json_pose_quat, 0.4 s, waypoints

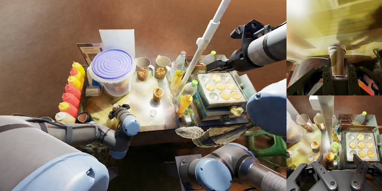R 377 -361 400, 45 -2 -89, 0 -100 2, 88. L 395 119 54, 62 35 -71, -49 87 0, 40. Camera 73 -6 752, 50 -8 -86, -9 -100 3
{"right": {"position": [0.377, -0.361, 0.400], "rotation": [0.012, 0.973, 0.001, 0.232], "gripper": 0.088}, "left": {"position": [0.395, 0.119, 0.054], "rotation": [0.371, -0.235, 0.893, 0.096], "gripper": 0.040}}

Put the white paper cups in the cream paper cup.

{"left": {"position": [0.395, 0.120, 0.066], "rotation": [0.372, -0.235, 0.893, 0.096], "gripper": 0.039}}
